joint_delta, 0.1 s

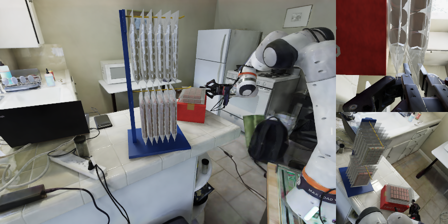R joints -21 29 -34 -112 115 94 -45, 610 -383 146, 95 31 0, 0 0 100, 16. Camera 264 652 466, 46 -78 -42, -86 -51 0

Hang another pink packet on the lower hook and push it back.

R500496500497501502497501
